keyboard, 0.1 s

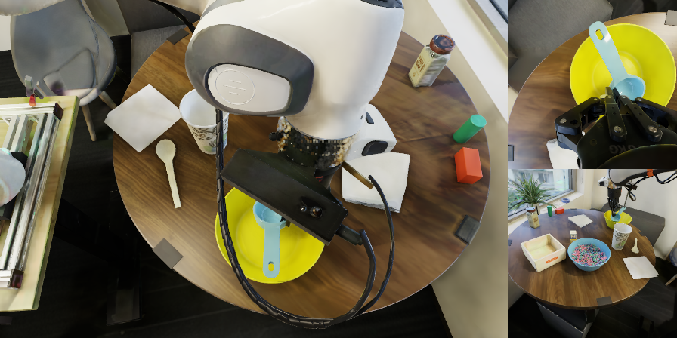R 57 486 165, -8 97 -22, -82 6 57, 5. Camera 563, 0 89 46, 100 0 0

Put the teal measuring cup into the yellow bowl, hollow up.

> f3 x4
